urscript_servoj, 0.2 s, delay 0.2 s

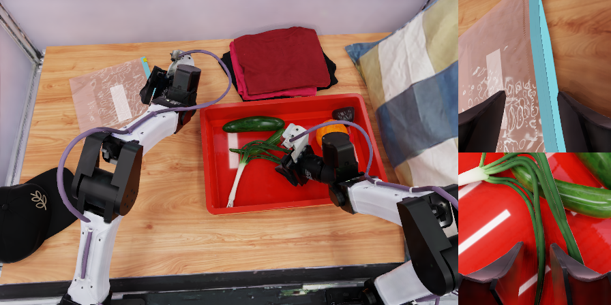R joints 15 97 33 26 -30 -22, 342 -140 22, 53 66 -54, 78 -62 0, 28. L joints -23 139 101 -4 -46 10, 568 202 34, 75 47 -47, 11 -78 -61, 55. Camera 11 17 866, 40 -2 -92, -5 -100 0
servoj([0.2591, 1.6872, 0.5748, 0.4462, -0.5248, -0.3771]) # right
rq_move(175) # right
servoj([-0.4011, 2.4271, 1.7565, -0.0705, -0.8101, 0.1719]) # left
rq_move(96) # left

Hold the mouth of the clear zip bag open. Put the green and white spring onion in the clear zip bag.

rq_move(177) # right
servoj([-0.4005, 2.3940, 1.7134, -0.0753, -0.8068, 0.1704]) # left
rq_move(93) # left
